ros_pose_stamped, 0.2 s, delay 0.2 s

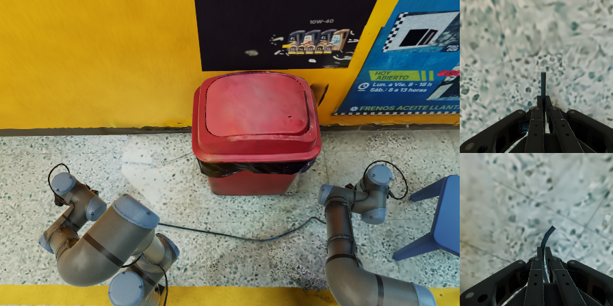R 679 -301 44, 0 1 -100, -60 -80 -1, 7. L 198 637 45, 0 -1 -100, 97 23 0, 7. Camera 42 -48 1422, 41 20 -89, 43 -90 0
right_pose: {position: {x: 0.6788, y: -0.3013, z: 0.0438}, orientation: {x: -0.949, y: 0.314, z: 0.002, w: 0.003}}
right_gripper: {position: 0.0075}
left_pose: {position: {x: 0.1984, y: 0.6366, z: 0.0449}, orientation: {x: 0.619, y: 0.785, z: -0.002, w: 0.003}}
left_gripper: {position: 0.0072}

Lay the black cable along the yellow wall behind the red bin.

right_pose: {position: {x: 0.6642, y: -0.3085, z: 0.1527}, orientation: {x: -0.932, y: 0.355, z: -0.027, w: 0.062}}
right_gripper: {position: 0.0000}
left_pose: {position: {x: 0.1842, y: 0.6386, z: 0.1525}, orientation: {x: 0.601, y: 0.799, z: 0.018, w: 0.012}}
left_gripper: {position: 0.0000}
